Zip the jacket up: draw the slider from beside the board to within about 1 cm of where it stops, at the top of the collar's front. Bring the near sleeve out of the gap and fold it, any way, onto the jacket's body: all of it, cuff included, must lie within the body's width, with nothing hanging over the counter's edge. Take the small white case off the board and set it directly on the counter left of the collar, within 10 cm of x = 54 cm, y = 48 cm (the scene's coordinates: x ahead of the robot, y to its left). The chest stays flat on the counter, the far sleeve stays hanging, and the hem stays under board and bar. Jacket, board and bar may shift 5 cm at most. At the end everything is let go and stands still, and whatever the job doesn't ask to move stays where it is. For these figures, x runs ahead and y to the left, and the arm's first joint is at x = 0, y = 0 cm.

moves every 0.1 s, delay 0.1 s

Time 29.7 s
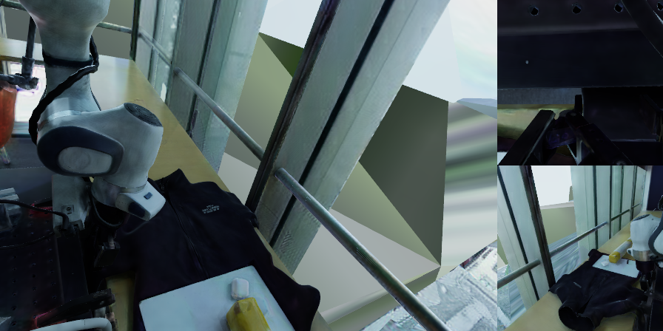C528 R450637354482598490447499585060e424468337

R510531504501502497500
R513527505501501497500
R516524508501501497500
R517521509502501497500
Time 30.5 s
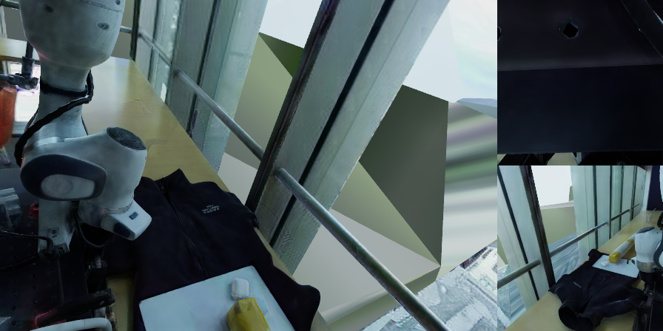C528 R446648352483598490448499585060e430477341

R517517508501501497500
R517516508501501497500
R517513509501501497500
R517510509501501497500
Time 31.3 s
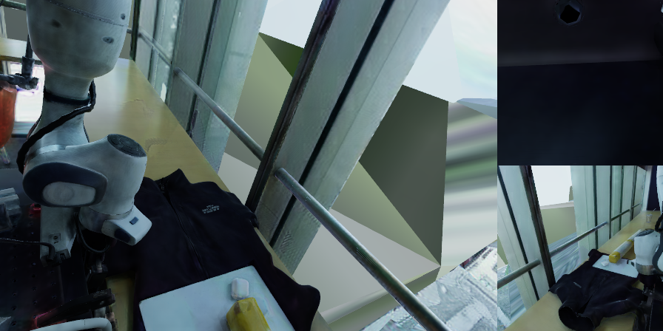C528 R448652352484598491448499585058e432480342

R510506504500501498460
R506504501500501499460
R502502505501500499464
R502502505500500500470
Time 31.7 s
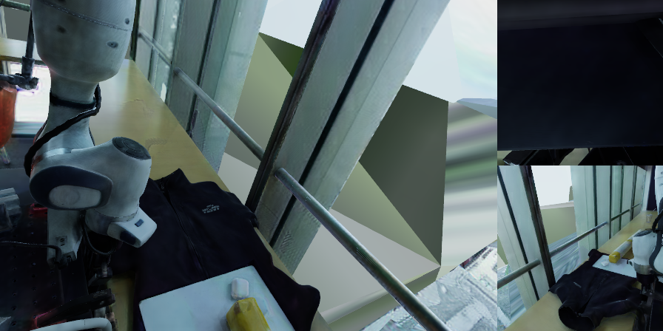C528 R450652353485598491449500586030e433482342

R502502505500500500472
R502502505500500500472
R502502505500500500472
R502502505
R502502505
R502502505
R502502505
R502502505
R502502505
R502502505
R502502505
R502502505
R502502505
R502502505
R502502505
R501488504497500505490
R501474502494500510490
R504460504491500515490
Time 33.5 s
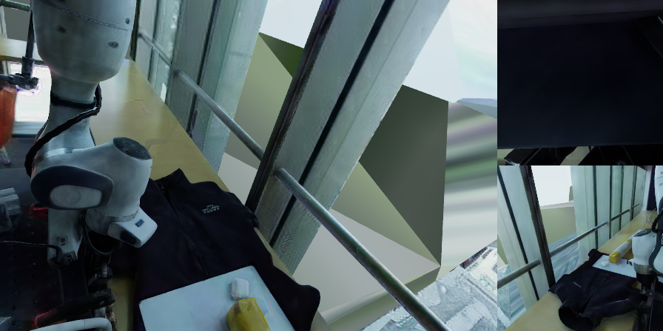C528 R450652353483598490449500586029e432481342

R508447506489499517490
R518440509489499517475
R523438510488499517482
R526443511487499517489
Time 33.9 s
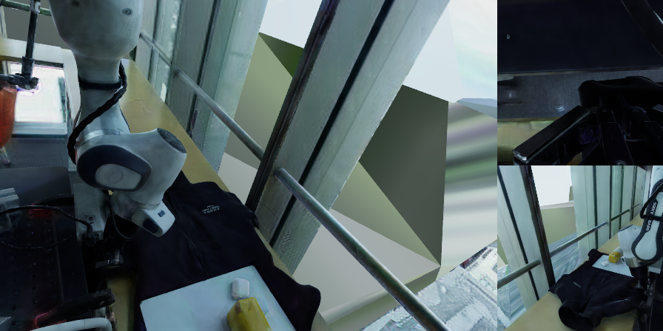C528 R452642355466592482449498586008e430476340

R500500500500500500495
R500500500500500500500
R490509493
R490505493
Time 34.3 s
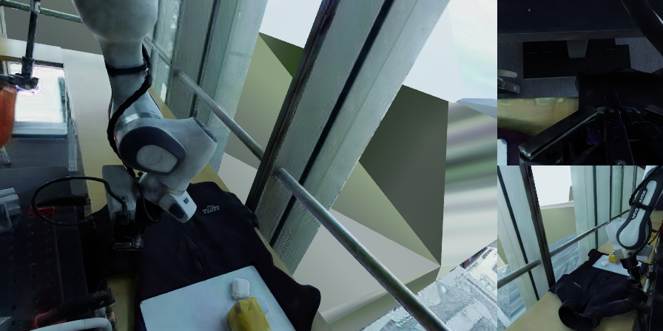C528 R456635359460589480449497586001e429474339

R495500496
R497497498
R498497498
R498497498
R496499495503500494540
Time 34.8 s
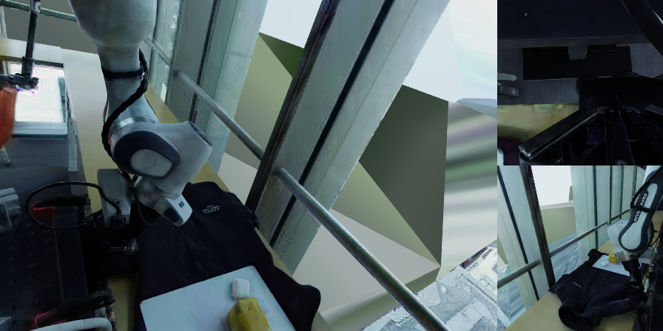C528 R455637358460589480449497586001e429475340

R495501493506500488540
R493501490508500483540
R490499488509500481540
R489502488508500484538
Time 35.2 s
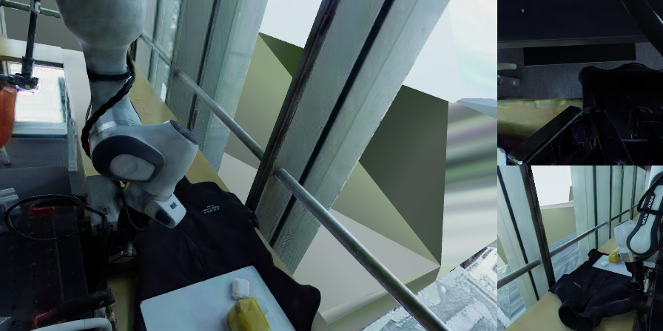C528 R456640357471595485449498586027e428474339

R488506489506500487528
R489514492504500492519
R492520495502499495509
R495521497
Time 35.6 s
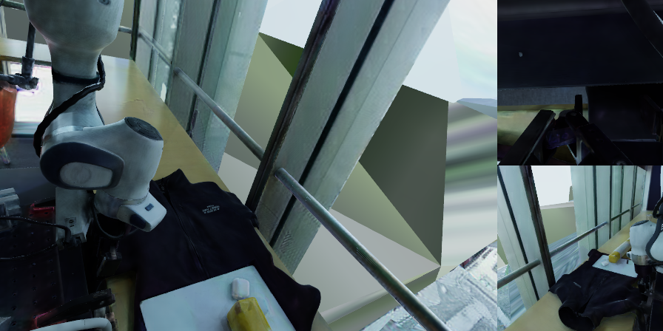C528 R453643354484598491449499586060e428473339

R497524498
R498523499
R500521501
R501519502
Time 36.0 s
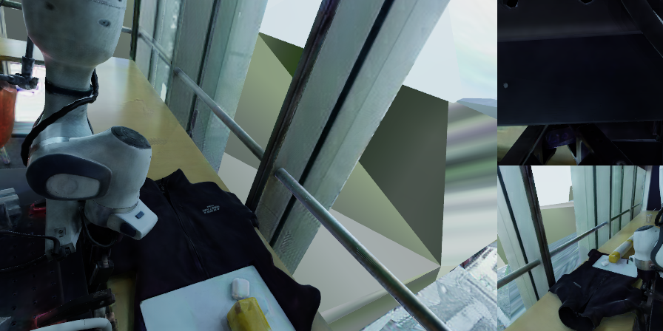C528 R450648352486599491449500586060e430477341

R503516503
R503515502
R503515502
R502515502
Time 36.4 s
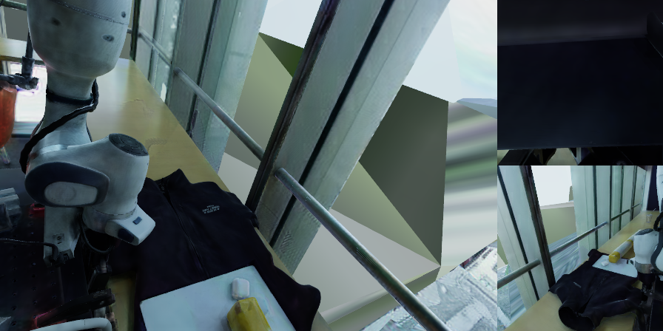C528 R450651352486599491449500586060e432480342

R502515502
R502512503
R503509503
R503507503
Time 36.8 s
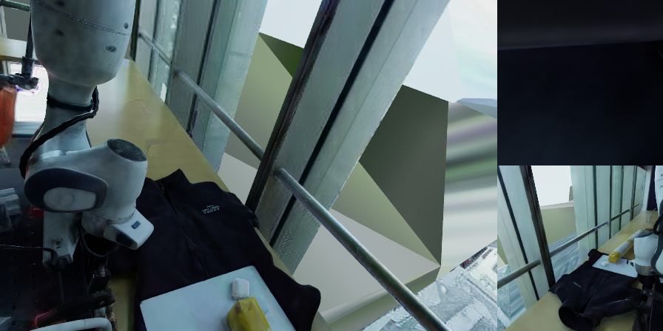C528 R450654352486599491449500586060e433483343

R504505503
R503504503
R503504502
R501503501
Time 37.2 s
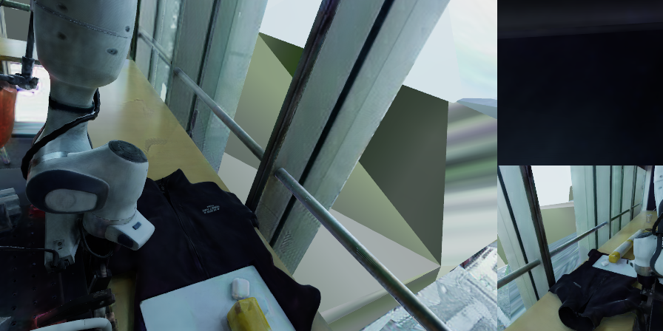C528 R450654352486599491449500586060e434483343

R500502500
hold
hold
hold
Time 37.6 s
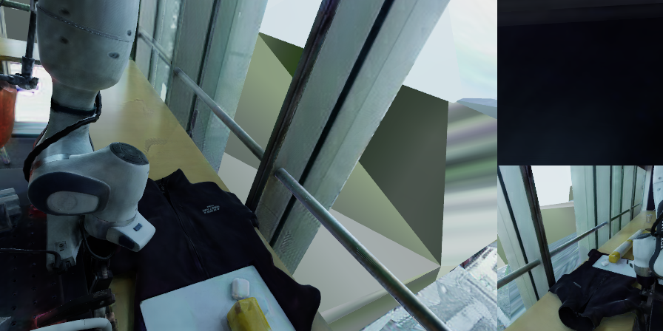C528 R450655352486599491448500586060e434484343

hold
R502498502500500501486
R504498503500500501486
R504498503500500501489
R502498501
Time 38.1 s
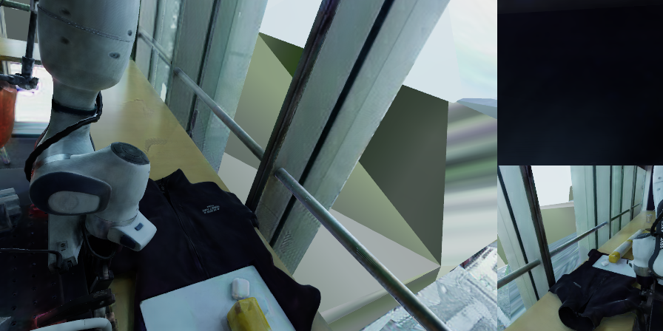C528 R451655353486599492448500586047e434484343

R500499500499500501460
R498499499499500501460
R498499499499500502460
R497499499499500502465
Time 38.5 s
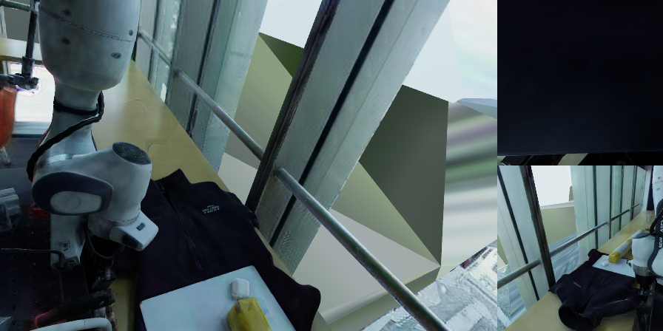C528 R452655353486599492448500586034e434484343

R498499499499500502467
R498499499499500501468
R498499499499500501468
R498499499
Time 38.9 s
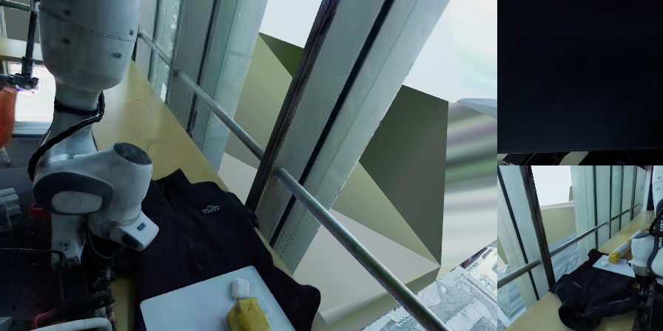C528 R452655353486599492448500586032e434484343

R498499499
R498499499
R498499499
R498499499
R498499499
R498499499
R498499499
R498499499
R498499499
R498499499
R498499499
R497486498497501505490
R496472498494501510490
R498459499491501514490
R501448501490500515490
R507443504489500515490
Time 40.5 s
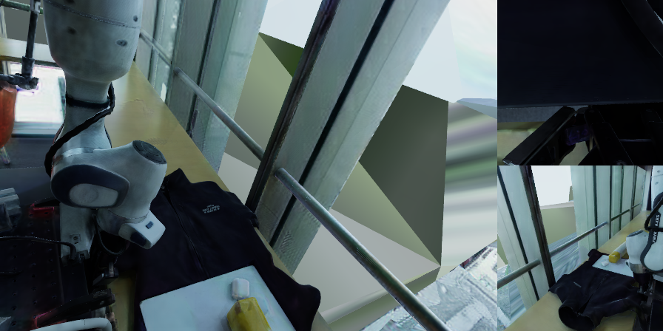C528 R451651353475596487449498586032e433481342

R513443507489500515490
R519447510489500514490
R523452512488500514490
R527459515487500514490
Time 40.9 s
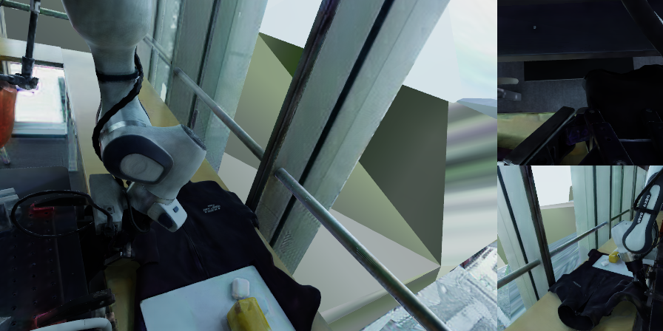C528 R454636355459589479449497586032e429475340

R529464516487500515490
R531473518486500516490
R534481519486499516490
R538490521485499517490
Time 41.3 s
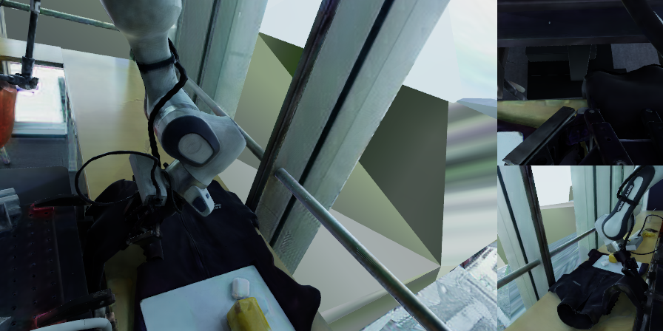C528 R462624360446579471449496586032e431479341

R539496520485499516490
R533501516488500512490
R531506515490499508490
R528508513492500505490
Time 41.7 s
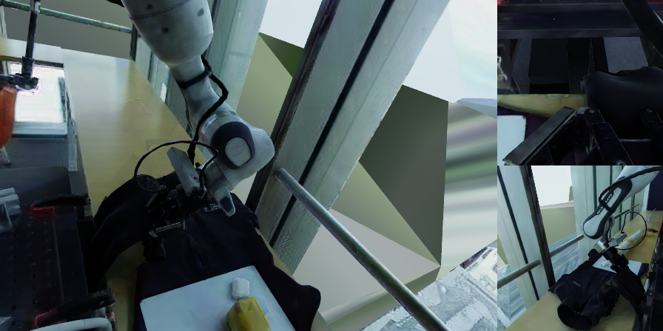C528 R470621365434566464449496586031e439493345

R526506512493500504490
R524505511493500502490
R521505509494500501490
R519506508495500500490
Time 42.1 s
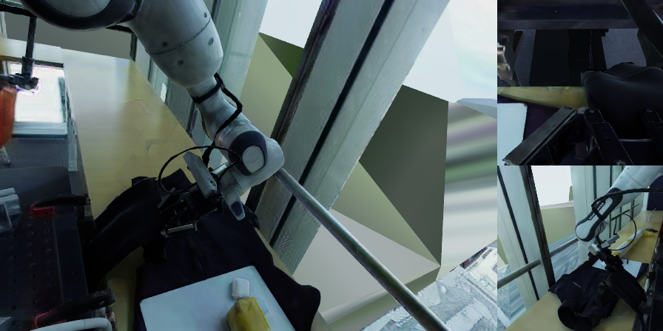C528 R475622368430561462449496586031e443506347

R517506507496500499490
R516507506496500498490
R515507506496500497490
R515507505496500497490
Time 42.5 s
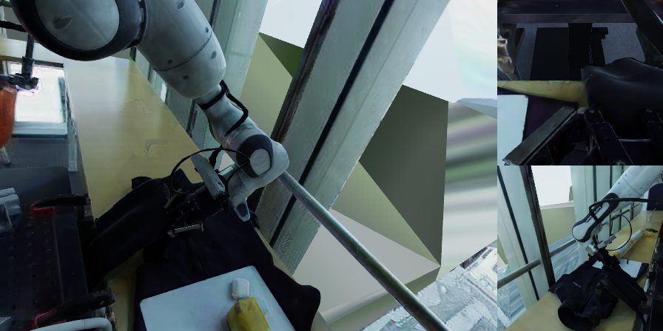C528 R478623370429559461449496586031e444513347

R513507504497500497490
R512506504497500496490
R511506503497500496490
R510506503497500496490
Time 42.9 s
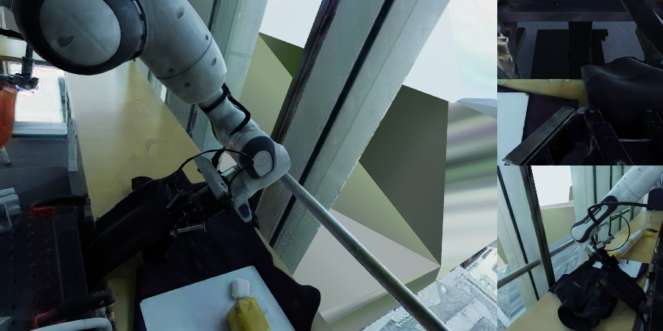C528 R479624371429558460449496586031e445516347

R510506503497500496490
R510506502497500495490
R509505502497500495490
R508505501498500496490
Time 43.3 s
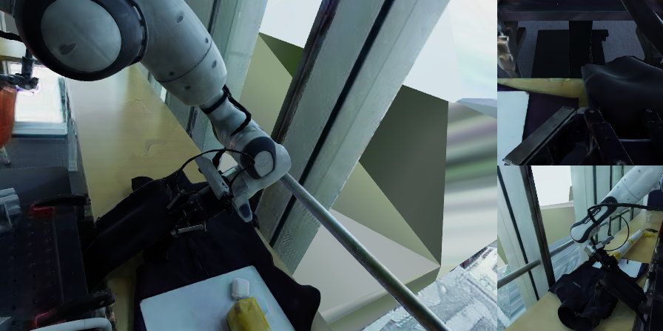C528 R480624371429558460449497586031e445517347

R507504501499500496490
R506504500499500497490
R506504500499500497490
R506504500499500497490
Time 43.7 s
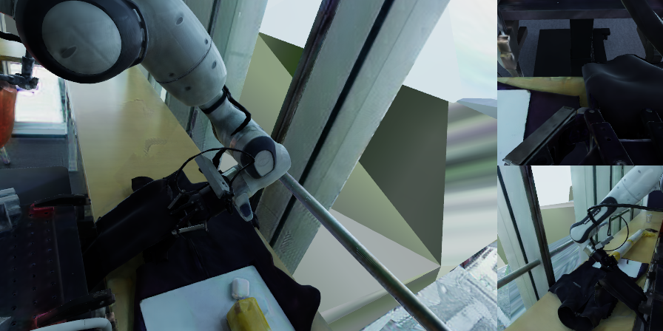C528 R480624371429558459449498586031e445518347

R506504500499500497490
R506504500499500497490
R505504500499500497490
R505504500499500497490
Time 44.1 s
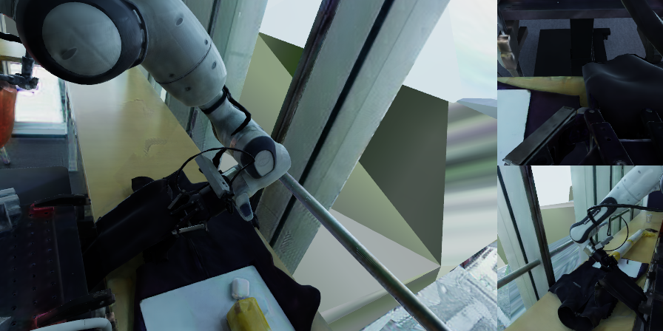C528 R480624371430558459449499586031e445518347

R505504500
R507510502499500497514
R508516503500500497512
R508516503500500497512
R509519503500500496505
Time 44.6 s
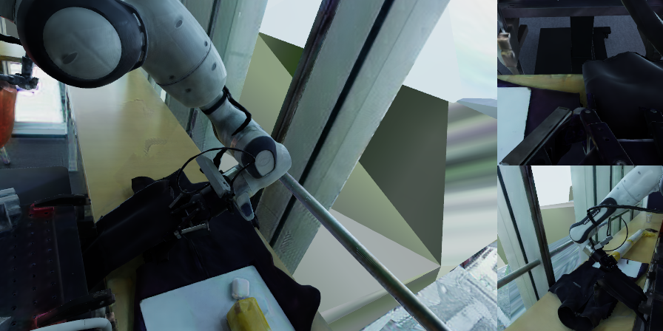C528 R481625372430559459449499586041e445520347

R508518502501501496500
R508515502501501495500
R506511501501501496500
R505509502501500497500
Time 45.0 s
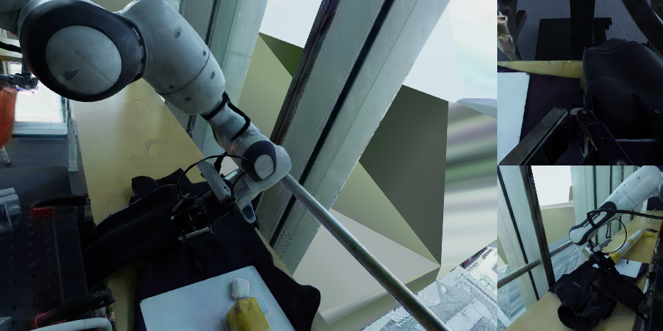C528 R484629373432562460449499586043e445523347

R506509502501500497500
R506511502501500496500
R507512502501500496500
R505511501501501496500
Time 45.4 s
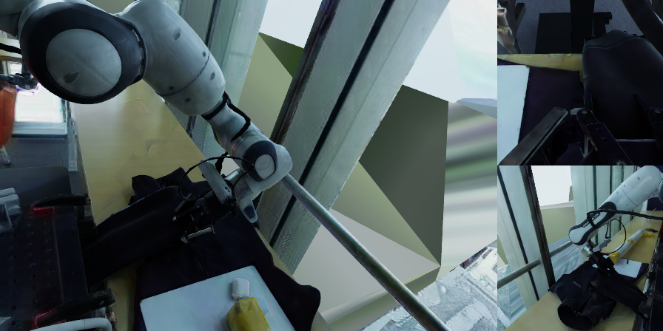C528 R485630375434564461449499586043e445524347

R503509500
R502508499
R501507498
R500507498
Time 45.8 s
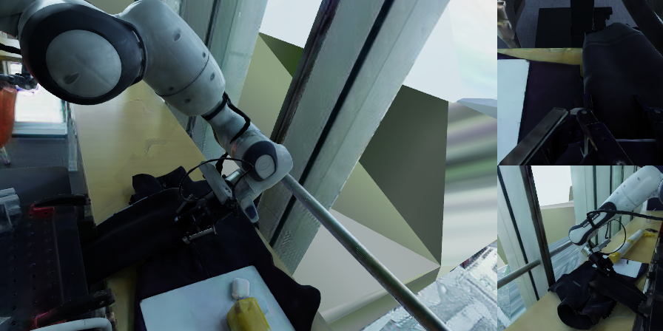C528 R486631375435565462449499586043e445524347

R500506498
R500506498
R500506498
R500506498
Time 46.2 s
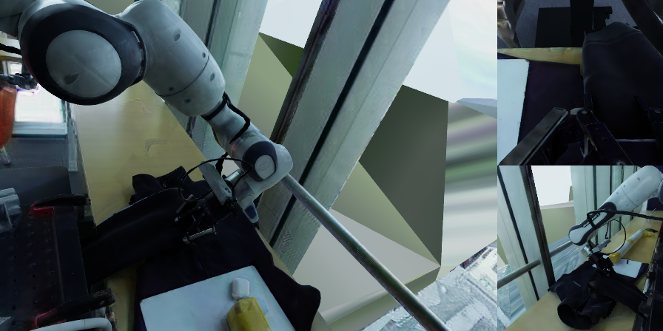C528 R486631375435565462449499586043e445524347

R500505498
R504493501501500496509
R508481505503500494509
R508470506507500488507
R506458506510500484500
R492454497511500481500
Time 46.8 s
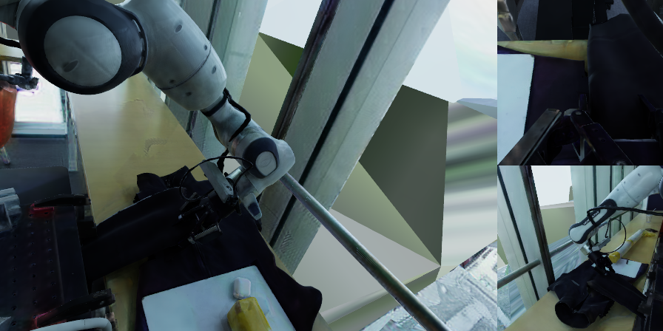C528 R490630377439571464449500586052e445518347

R481458489508500487500
R461459476507500488500
R445473464506500489500
R437483459506500489500
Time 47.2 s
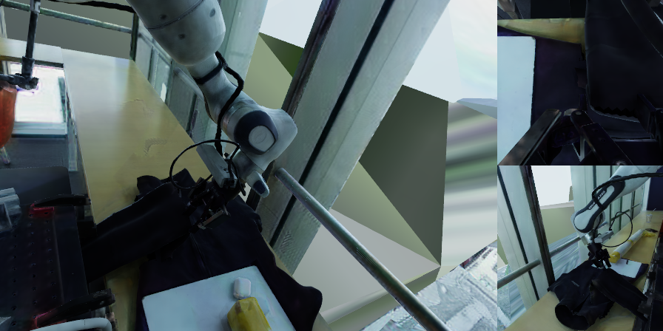C528 R493621380454585474449499586052e440496345

R443485462503499493500
R441486460503499493500
R456486469502500495500
R457494468503500493508
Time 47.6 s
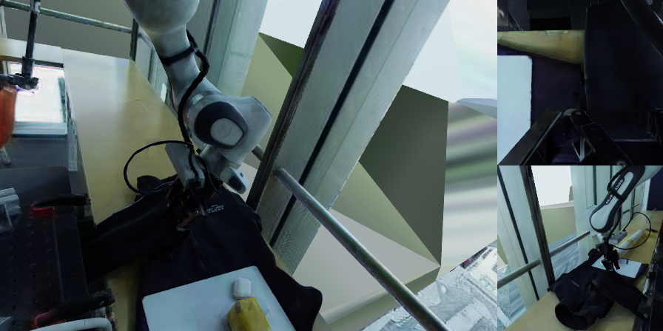C528 R482621374463590479449499586052e432479341

R456501467504500491508
R451507465506500490506
R457503469504500493500
R456504469504500493500
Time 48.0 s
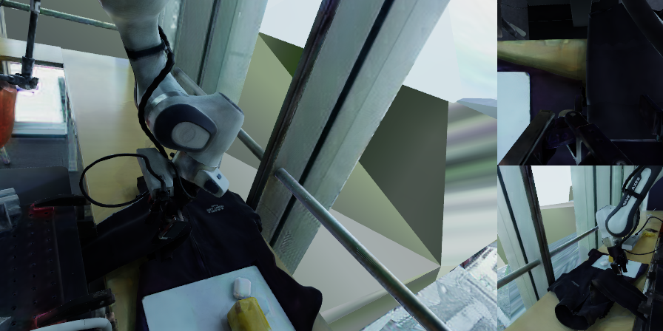C528 R474625368472595484449499586060e427472338

R457506471504500493500
R458508472505500493500
R458509473504500495500
R463507476503500496500
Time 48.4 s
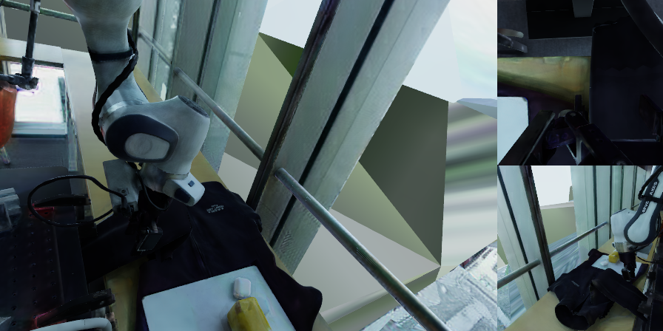C528 R466631363480597488449500586060e425469337

R468505479
R474502482501500499500
R479500485
R481500486501500500500
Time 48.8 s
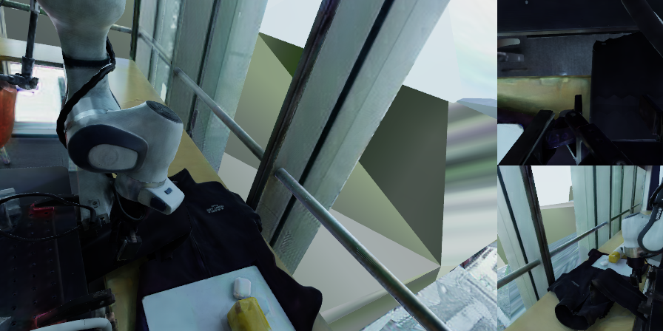C528 R460635359484598491449500586060e424469337

R483500487
R483501486
R483502486500500500500
R484503485
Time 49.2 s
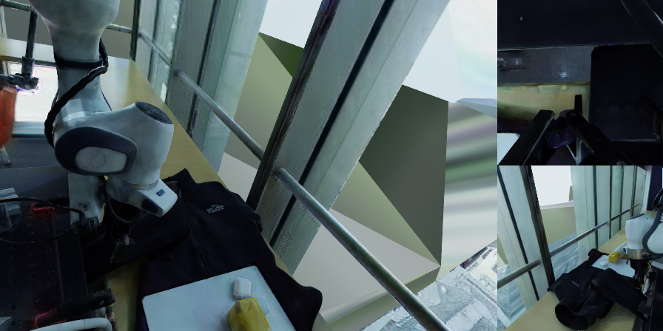C528 R457636358486599492449500586060e424469337

R484504486
R486503487
R488501488
R490499489
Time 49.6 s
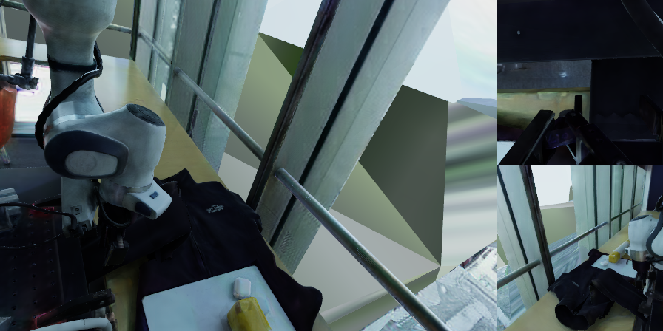C528 R456637357487599493449500586060e425469337

R491498490
R491498490
R491498490
R492497491
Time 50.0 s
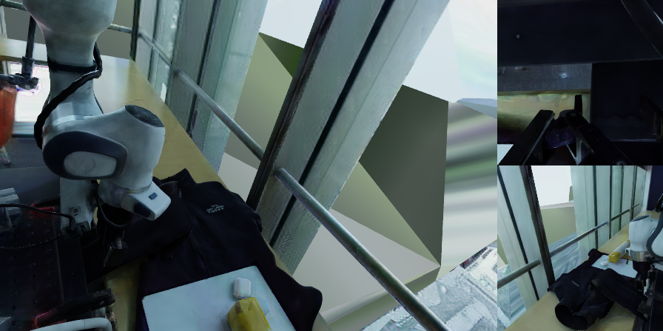C528 R455637357486599492450500587060e425469337

R494497493
R498496496
R500495498
R501495499
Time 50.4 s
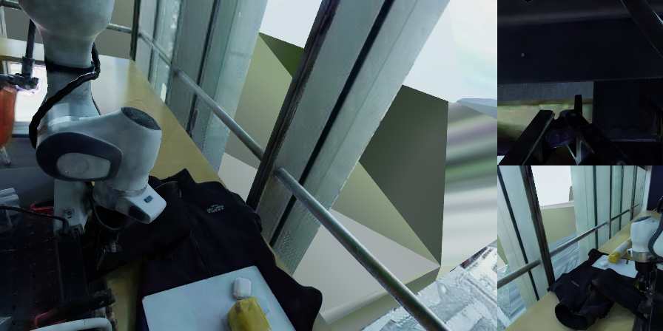C528 R453638355485599492450500586060e425469337

R501495499
R501497499
hold
hold
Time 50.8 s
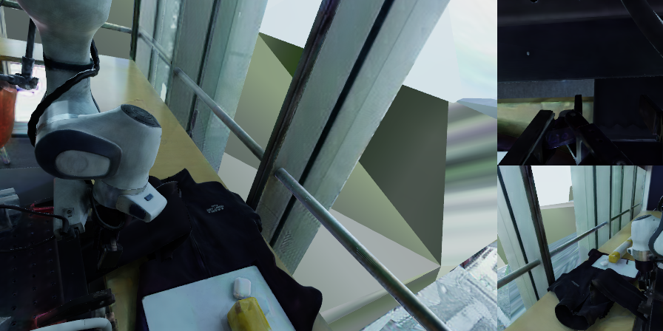C528 R453637355486599492449499586060e424468337

hold
hold
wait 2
R497511501500500500493
R495520502500500500493
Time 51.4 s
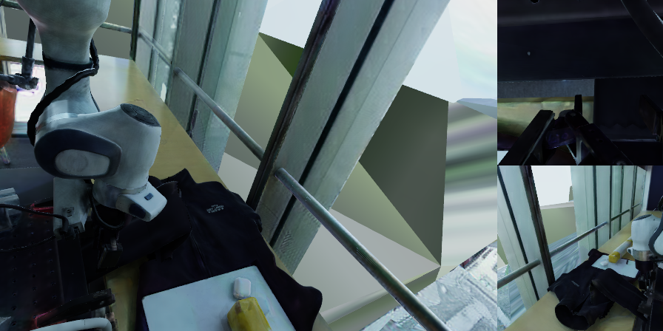C528 R453636355486599492449500586059e424468337

R494529502500500500495
R495534503
R496534505
R499532506
